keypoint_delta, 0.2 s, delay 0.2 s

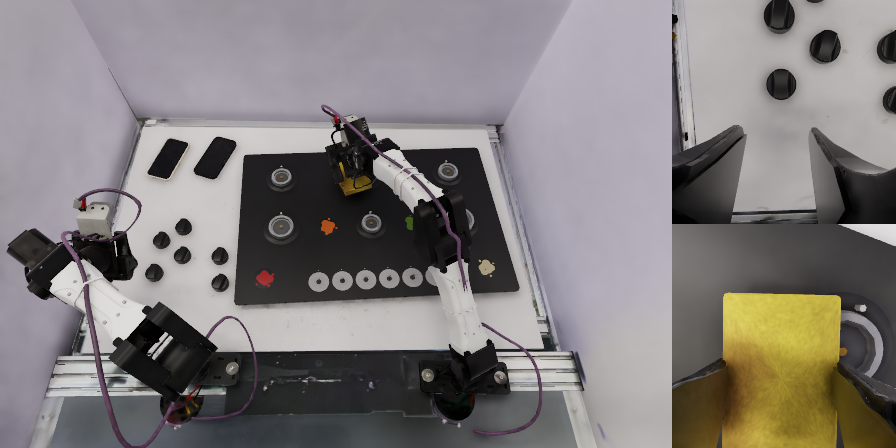R 63 918 695, -22 79 58, 93 -2 37, 70. L -447 820 371, 3 71 71, 100 -2 -2, 46. Camera 992, 2 87 50, 100 -2 0

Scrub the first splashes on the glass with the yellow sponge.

R558467508537473548466476511 L500500500505500500496501500
